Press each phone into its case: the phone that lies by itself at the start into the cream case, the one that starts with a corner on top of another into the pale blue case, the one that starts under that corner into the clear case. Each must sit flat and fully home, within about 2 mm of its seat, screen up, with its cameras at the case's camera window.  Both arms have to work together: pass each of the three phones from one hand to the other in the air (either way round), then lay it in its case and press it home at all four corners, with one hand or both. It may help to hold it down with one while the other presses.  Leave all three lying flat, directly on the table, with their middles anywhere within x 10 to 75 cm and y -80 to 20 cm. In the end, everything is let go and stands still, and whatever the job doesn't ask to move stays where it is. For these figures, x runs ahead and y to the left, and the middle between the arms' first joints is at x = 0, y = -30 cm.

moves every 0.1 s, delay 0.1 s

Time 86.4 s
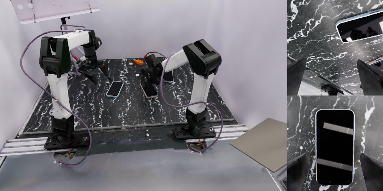C541 R510666470477570568595501531085 L441647452500600500549500587084

R487501532499499498461
R488498531499499498461
R489502524500499499472
R492508516
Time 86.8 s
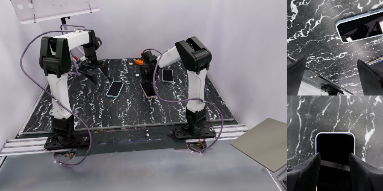C541 R506667480478571567595500531046 L441647452500600500549500587084

R497518504498499498500
R498524501
R500527497496498498500
R502528493494498497500
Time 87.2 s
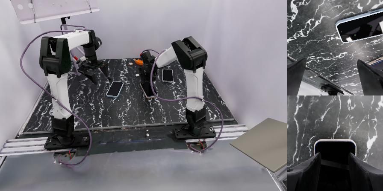C541 R506672480479572566595500531046 L441647452500600500549500587084

R502521494495498497500
R503519493495498497500
R503517494495499497500
R503516493495499497500
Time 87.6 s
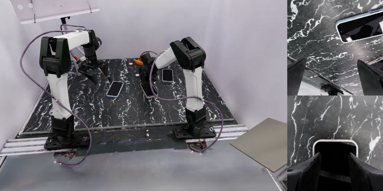C541 R506673480478573565595500532046 L441647452500600500549500587084

R501508497498500498500
R499499502501500499500
R499486502502500500500
R499474502
R502474490
R506475479
R509476468503500501500
R514483459503501501500
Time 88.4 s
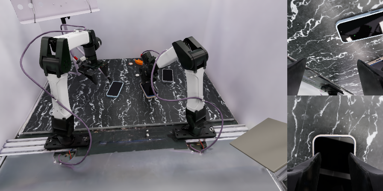C541 R509670476478573565595500532046 L441647452500600500549500587084

R510488464
R509489464503501501500
R509488466503503501500
R509489470503503501500
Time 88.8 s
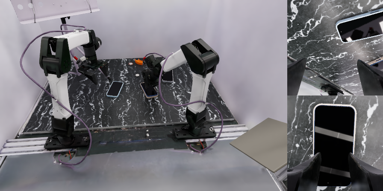C541 R513670463477574564594499534046 L441647452500600500549500587084

R507489477504503501500
R506491484503504501500
R505503490502504500500
R502510495502504501500
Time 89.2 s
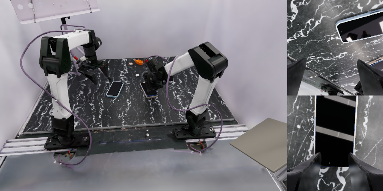C541 R514669457477573564594500534046 L441647452500600500549500587084

R502517496501503500500
R502520496499502499500
R501517496498502498500
R502515494497501497500
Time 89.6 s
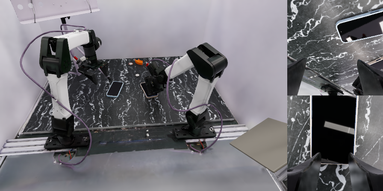C541 R515673455478574564594500534046 L441647452500600500549500587084

R502510494498501497500
R502510494497501497500
R502509494498501498500
R502508495
R500494499501502499500
R498480504504503501500
R496472509504503501500
R494465514504503501500
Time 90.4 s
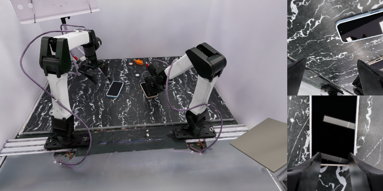C541 R516673455478574563594499533046 L441647452500600500549500587084

R491464521504502501500
R491467523504502502500
R494475519503502501500
R497484514
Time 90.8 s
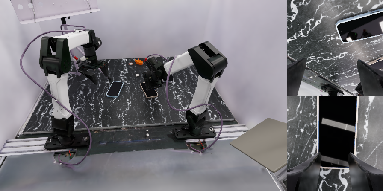C541 R513665460477572566595501533046 L441647452500600500549500587084

R497488512
R496489512
R495488513
R494487513
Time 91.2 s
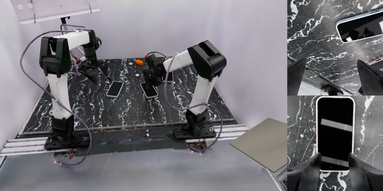C541 R513664462478572566595500532046 L441647452500600500549500587084

R494488511502500500539
R495489509502500500539
R496491507501500500528
R496491507
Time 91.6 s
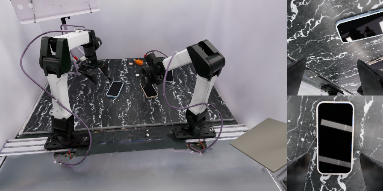C541 R512664463478572566595500532085 L441647452500600500549500587084

R496491507
R496491507
R496492506
R498495503
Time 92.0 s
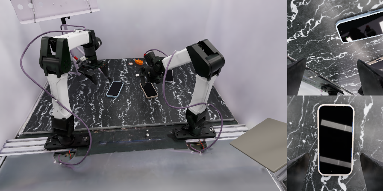C541 R511662465478571566595500532085 L441647452500600500549500587084

hold
hold
hold
hold
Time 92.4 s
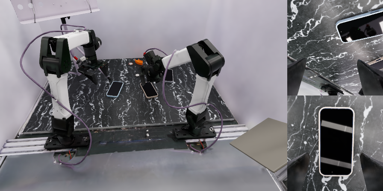C541 R511661465478572566595500532085 L441647452500600500549500587084

hold
hold
hold
hold
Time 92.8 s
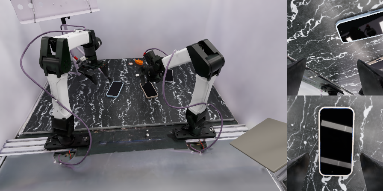C541 R511661465478572566595500532085 L441647452500600500549500587084

hold
hold
hold
hold
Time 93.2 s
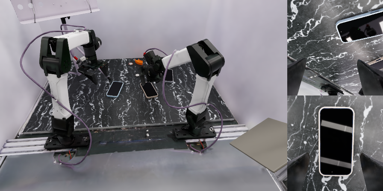C541 R511661465478572566595500532085 L441647452500600500549500587084

hold
hold
hold
hold
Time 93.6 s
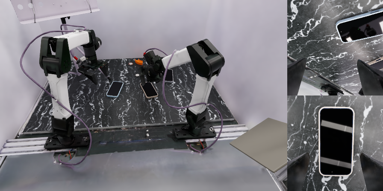C541 R511661465478572566595500532085 L441647452500600500549500587084

done
